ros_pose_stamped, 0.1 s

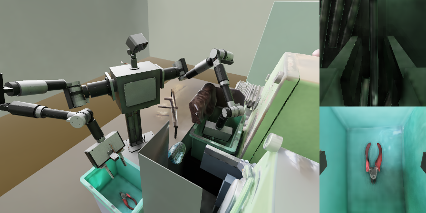R 569 -290 280, 43 21 -88, 43 -90 0, 69. L 586 290 197, -23 14 -96, 75 65 -8, 14. Base. Head 24 39. Camera 1040 -320 930, -73 38 -56, 46 89 0
right_pose: {position: {x: 0.5690, y: -0.2896, z: 0.2800}, orientation: {x: -0.945, y: -0.214, z: -0.242, w: 0.055}}
right_gripper: {position: 0.0693}
left_pose: {position: {x: 0.5861, y: 0.2896, z: 0.1966}, orientation: {x: -0.415, y: -0.900, z: -0.016, w: 0.133}}
left_gripper: {position: 0.0141}
base: {forward: 0.0000, left: 0.0000, turn_left: 0.000}
head: {pan: 0.420, tilt: 0.680}

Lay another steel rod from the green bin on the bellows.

right_pose: {position: {x: 0.5689, y: -0.2895, z: 0.2798}, orientation: {x: -0.945, y: -0.214, z: -0.242, w: 0.055}}
right_gripper: {position: 0.0696}
left_pose: {position: {x: 0.5864, y: 0.2901, z: 0.1954}, orientation: {x: -0.415, y: -0.900, z: -0.016, w: 0.133}}
left_gripper: {position: 0.0138}
